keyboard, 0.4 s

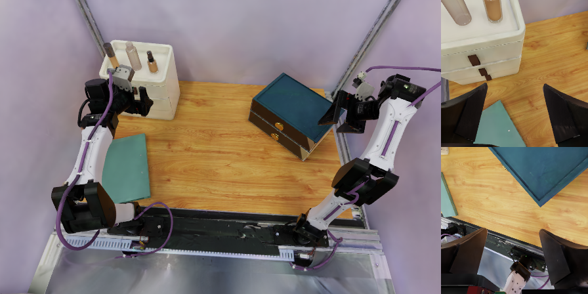R 392 647 475, -42 77 47, 88 48 1, 85. L -276 667 595, 33 34 88, 94 -2 -34, 85. Camera 949, 2 86 51, 100 -3 0

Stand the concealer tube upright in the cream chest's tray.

R> x1 L> d5 f1 s2
